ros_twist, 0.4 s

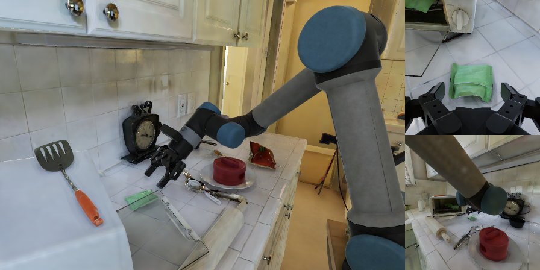R 620 -226 66, 59 41 -70, 58 -82 0, 83. Camera 480 513 466, -1 -95 -31, -100 -1 5

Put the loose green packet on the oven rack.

twist: {linear: {x: 0.037, y: 0.026, z: -0.082}, angular: {x: -0.02, y: -0.01, z: -0.01}}
gripper: {position: 0.085}
